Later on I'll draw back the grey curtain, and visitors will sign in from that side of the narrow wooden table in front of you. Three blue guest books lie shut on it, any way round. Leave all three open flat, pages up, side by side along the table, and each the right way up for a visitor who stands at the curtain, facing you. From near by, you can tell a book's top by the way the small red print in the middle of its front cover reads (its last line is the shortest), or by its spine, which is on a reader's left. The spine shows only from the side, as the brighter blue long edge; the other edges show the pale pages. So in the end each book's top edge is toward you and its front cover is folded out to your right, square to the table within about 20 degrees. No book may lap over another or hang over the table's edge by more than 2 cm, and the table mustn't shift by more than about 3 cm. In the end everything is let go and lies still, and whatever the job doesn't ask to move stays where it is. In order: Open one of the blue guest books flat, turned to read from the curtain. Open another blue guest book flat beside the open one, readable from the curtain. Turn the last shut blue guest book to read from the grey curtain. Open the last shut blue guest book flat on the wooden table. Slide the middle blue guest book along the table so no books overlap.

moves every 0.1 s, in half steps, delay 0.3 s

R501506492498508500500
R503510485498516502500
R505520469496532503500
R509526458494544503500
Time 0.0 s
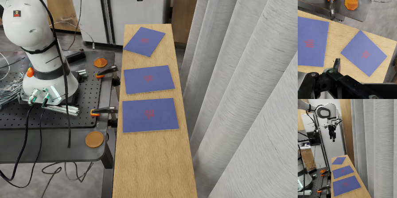C552 R484605448480597515469479593088e389512394

R510530452492552503500
R509530450492556503500
R507530448494558503500
R507530448494558503500
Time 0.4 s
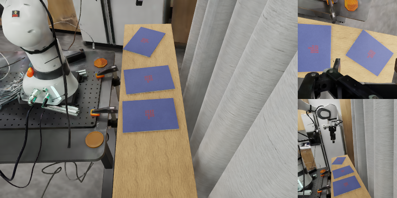C552 R485608444480597515483481597088e389512394

R505528448494558503500
R503528451494558503500
R504528453496558503500
R506528452496558503500
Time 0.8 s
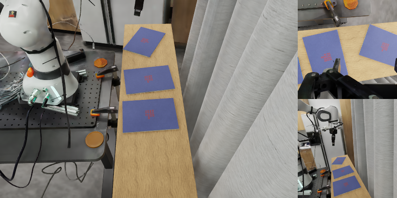C552 R486613435480597516510486598088e388512396

R506528452497558505500
R506528452497560505500
R506528452497560505500
R508530452497558505500
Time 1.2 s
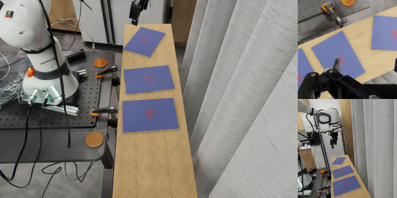C552 R487618428482597518537490592088e388512398

R508530452495558505500
R508530452495558507500
R510532454497558507500
R510532454497558509500
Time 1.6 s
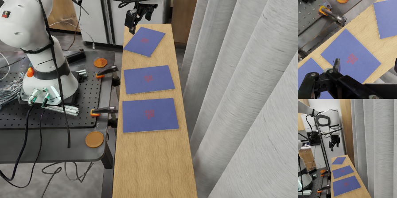C552 R488622421483597520559494580088e388512399

R512534453497560509500
R512534453497560509500
R512536453497558509500
R512536451498558511500
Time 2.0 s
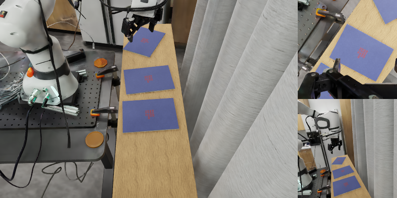C552 R489627412486597521581499558088e389512401

R512536451498558511500
R512534451500558510500
R514534453500558510500
R514534453500558510500
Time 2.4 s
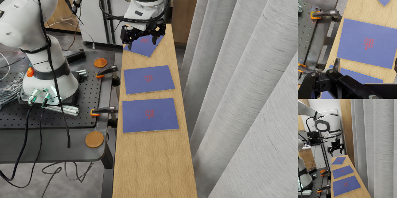C552 R490632405487596523594505533088e393511402

R514536451498558511500
R512536451498558511500
R512536451498558513500
R512536451500558512500
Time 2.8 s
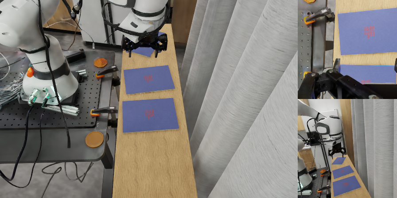C552 R491637397489596525599510506088e398511402

R514536451500558512500
R515534450500558512500
R517534450500558512500
R521532449500558512500
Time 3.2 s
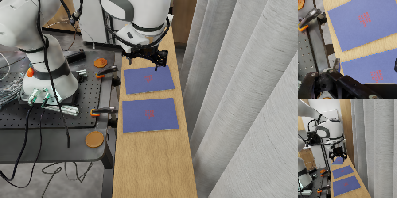C552 R492642389490596526596516478088e404510400

R521532449500558512500
R523532449501558514500
R521534449502558514500
R523534449502558514500
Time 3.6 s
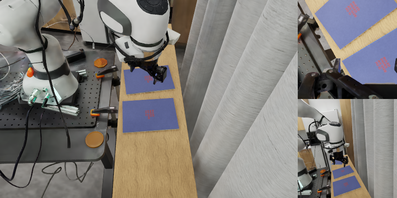C552 R492647382492596528585521452088e411510398

R523534447502558514500
R523536445501558514500
R523536445501558514500
R521536447503556516500
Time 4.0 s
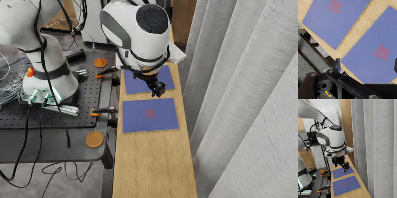C552 R494652374493595530567527431088e418511394

R520526462502540510500
R520524464502538510500
R518520466501536508500
R518520466501536508500
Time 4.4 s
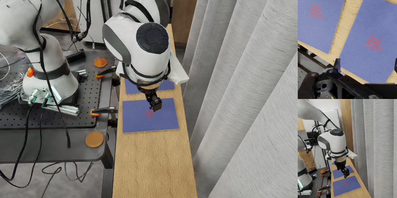C552 R495657367494595532544531416088e424512389

R516514475501528506500
R514512477501524506500
R515512479501522504500
R515510479501522504500
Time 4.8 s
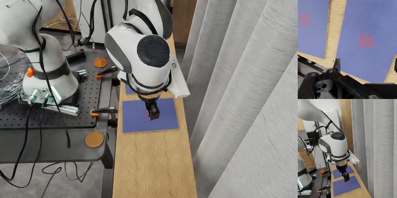C552 R496660363495594533528533410088e429513386

R514512477501522504500
R514512477501522504500
R514512477501522504500
R513508483501516504500
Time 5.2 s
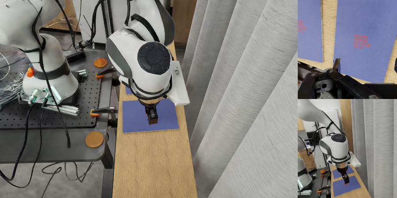C552 R496662360495594533519533408088e431514384

R512504488500512502500
R511502492502508500500
R509500494
R509500494
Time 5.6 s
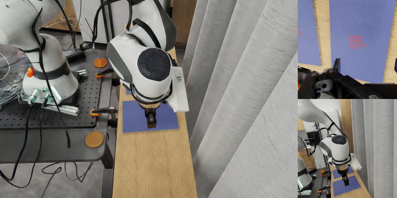C552 R497663358496594534511534407088e433515383

R509498494
R507500495
R504500497
hold
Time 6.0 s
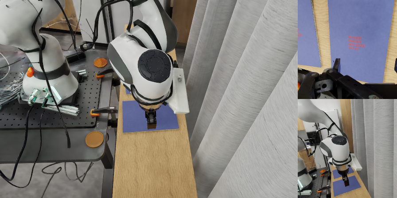C552 R497664358496594534509534407088e433515383

hold
hold
hold
hold
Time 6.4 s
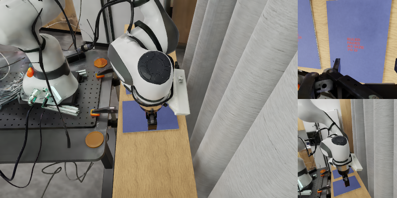C552 R498664357497594534508534406088e434515382

R503524504
R503550508
R506572509
R508580509
R510572508
R511558506
R511546504498494498500
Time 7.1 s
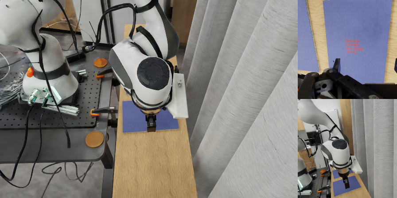C552 R498669358497594535506535407088e437517380

R511532502498494498500
R509524503497494496500
R509518503
R507514503
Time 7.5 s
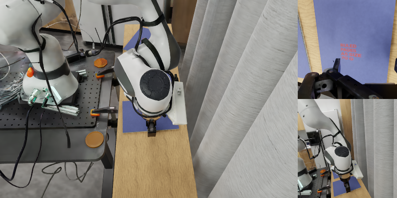C552 R498678358496594535506535407088e444521377

R505512503
R505510503
R505508503
R505508503
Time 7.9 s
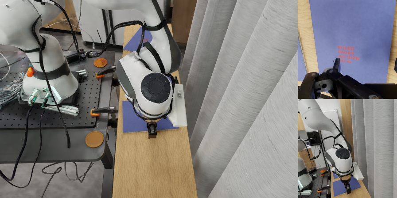C552 R498680358496594535506535407088e446523376

R505508503
R505508503
R505510503
R505510503
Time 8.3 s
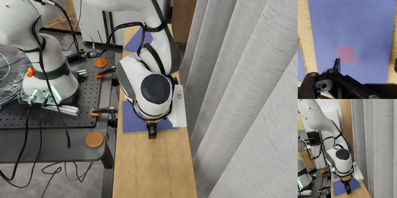C552 R498681358496594535506535407088e447523376

R505510503
R505508503
R505508503
R505508503
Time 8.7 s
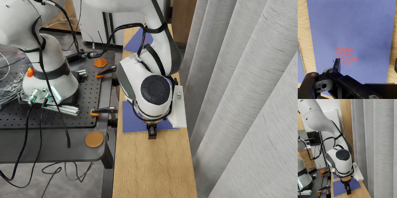C552 R498682358496594535506535407088e448524375

R505508503
R505510503
R505510503
R505512503
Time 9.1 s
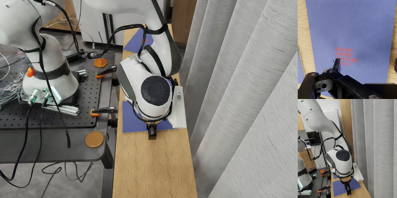C552 R498683358497594535506535407088e448524375

R505512503
R505512503
R505512503
R505512503
R505512503
R505512503
R503512504
R503512504
R503512504
R501506508
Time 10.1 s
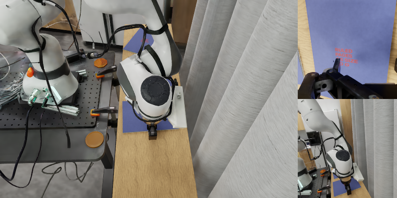C552 R499683358497594535507535406088e448524375

R502500514
R501500518
R500500520
R498500521
R495500519
R493496519
R492492522
R490484524
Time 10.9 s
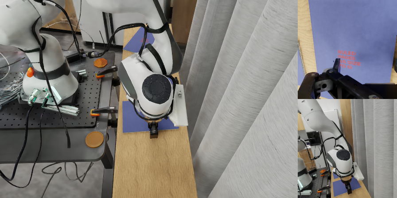C552 R500683360497594535508535407088e449524376

R488476526
R487464531504500501500
R488450533511502502500
R486436537521502502500
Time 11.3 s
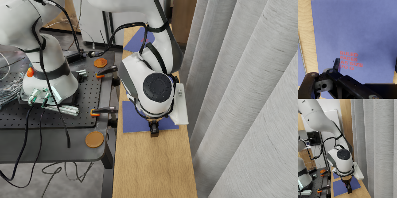C552 R500683361497594535509535407088e448524376

R487428539527502503500
R487424539531502503500
R488424537533502502500
R489426539535500502500
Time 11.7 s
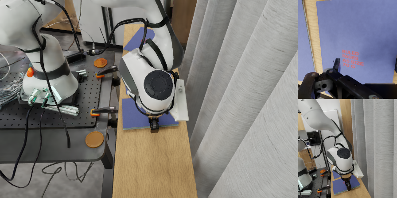C552 R500679365496592540509540409088e446522377

R489428539535498502500
R491430540533498500500
R491432542531498501500
R490434545526498499500
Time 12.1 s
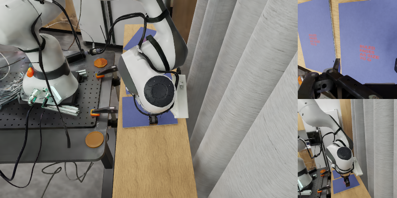C552 R499670371495584554506555416088e443520377

R488434547520498500500
R488448533514498499500
R489462520508500499500
R488472512
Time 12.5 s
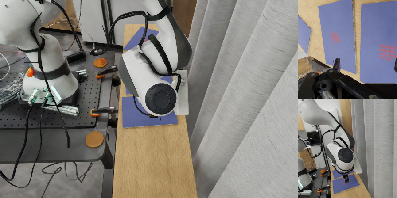C552 R499663377494575566506566425088e441520377

R488478510
R485480509
R485482509
R487484506
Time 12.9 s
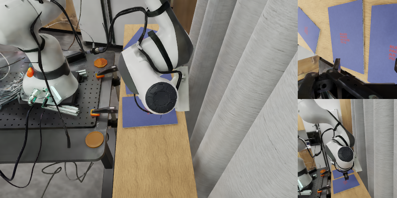C552 R499660379494573569506569428088e440519378

R489488504
R492492501
R496496499
hold
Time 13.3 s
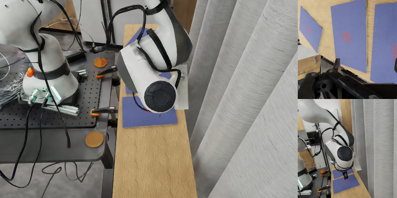C552 R498658380494572569506570429088e439518378

hold
R500504498
R500504500
R500504500
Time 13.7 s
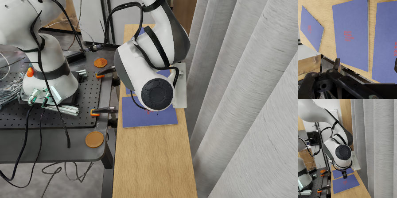C552 R497657380494572569506570429088e437517379

R502504500
R502504498
R502504498
R502504498
R502504498
R502504498
R502504498
hold
hold
R504500497
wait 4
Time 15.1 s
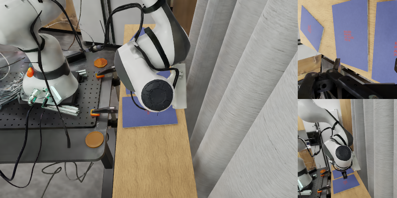C552 R497657380494572570506570429088e437518379

hold
R499512492494498499500
R501522482487498498500
R504542465475498498500
R504560453465500498500
R503570449459500497500
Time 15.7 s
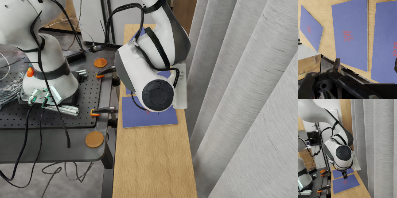C552 R497658379494572569506569428088e438518379

R501574449457502498500
R498570454459502499500
R497560458464502500500
R498550464467504500500
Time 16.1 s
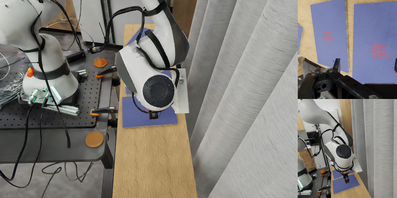C552 R499666372495582557509557418088e440519379

R496532476478504500500
R496528489486504501500
R495526495490504502500
R495522497492504501500
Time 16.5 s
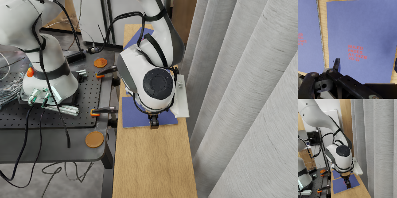C552 R499674365496591542511542410088e443520378

R496522499494504501500
R496520501496504501500
R498518500
R502516502
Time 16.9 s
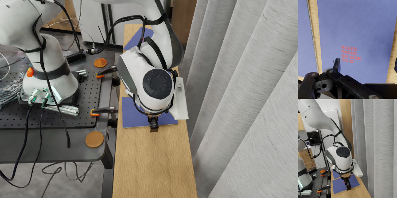C552 R499678364496592539510539409088e445522378

R504514501
R506510501
R507510503
R509508503
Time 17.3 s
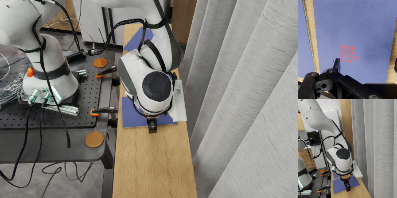C552 R498680364495592539510539408088e447523377

R509510503
R509510504
R509510504
R509510504
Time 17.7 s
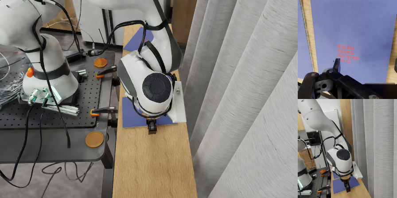C552 R497681364494592538509539408088e448523377

R509508504
R509506504
R509506504
R509506504
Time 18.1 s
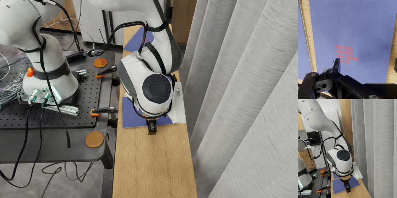C552 R497682364495592538509539408088e448524376

R507506505
R505506505
R503506504
R501506504
R501506504
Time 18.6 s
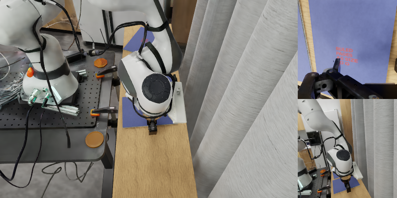C552 R498682364496592538509538408088e448524377

R500504510
R499502516
R498502523
R495502527
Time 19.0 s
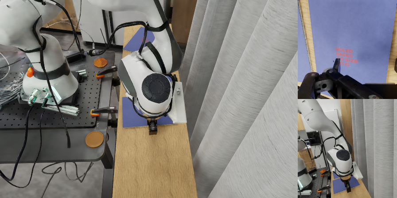C552 R498682364496592538509538408088e448524377

R493502530
R490502532
R488502535
R500500500
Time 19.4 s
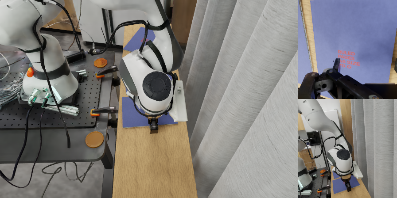C552 R499682365497593538509538408088e449524377

hold
hold
hold
R498498502
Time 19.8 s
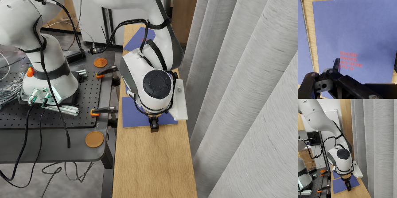C552 R500682366497593537509538408088e449524378

R499498508
R499492514
R497488519
R497474527
R493460532
R491440538
R486422545
R481408552
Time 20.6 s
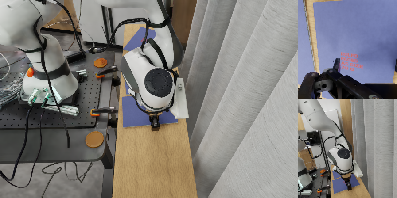C552 R500682367496593537510537408088e448523379

R478400559
R473400566
R470402570
R468412571
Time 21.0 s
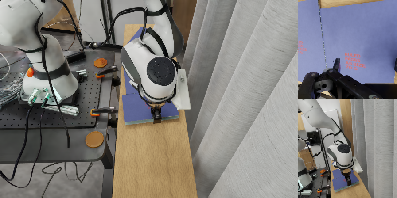C552 R502675373497593538510538408088e444520383

R467420567
R467440555
R469456542
R471470532
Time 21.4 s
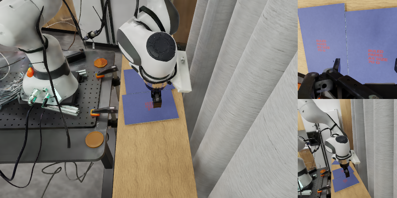C552 R502664382497592538510538408088e434515389

R472478525
R476480525
R478480524
R480480524
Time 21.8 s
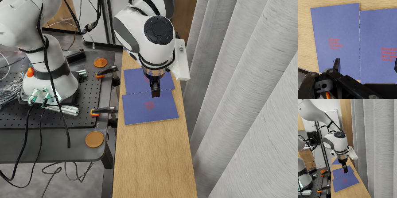C552 R500660388497592538511538408088e427512392

R481480520
R482482513
R483482509
R483482509
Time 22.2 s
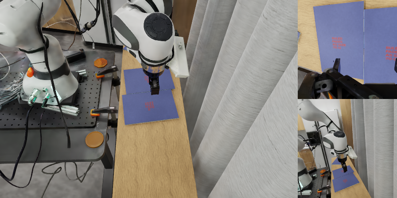C552 R500659390496593538511538408088e426512393

R483484507
R483484507
R485484507
R489488506
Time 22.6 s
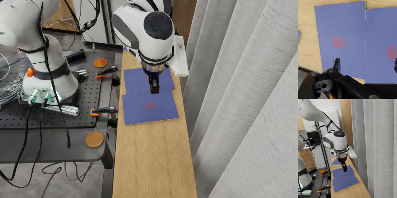C552 R499659391496593538511538408088e425512393

R492492503
R496498501
hold
R502504498
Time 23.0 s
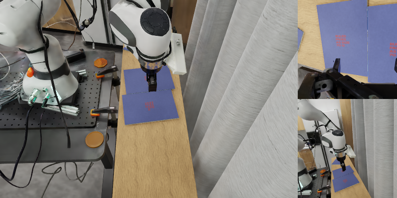C552 R498657392497593538509538408088e422511394

R504504497
R504504497
R504504497
R504504497
R504504497
R504504497
R504504497
R504502497
R506502497
R504500497
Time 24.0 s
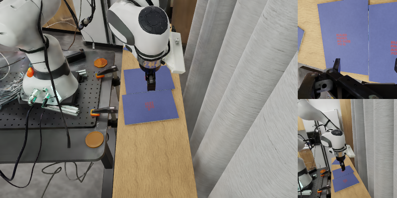C552 R497657392497593538509538408088e421511395

hold
hold
hold
hold
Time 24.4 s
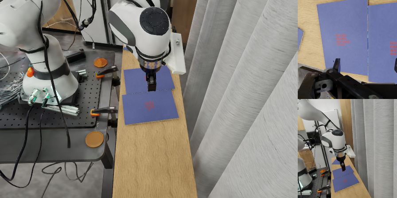C552 R497657392496593538509538408088e422511394

R500508490
R500516480
R503534461498498500500
R506548444498494498500
R510560431496494499500
R511568425495492497500
R511570425495492497500
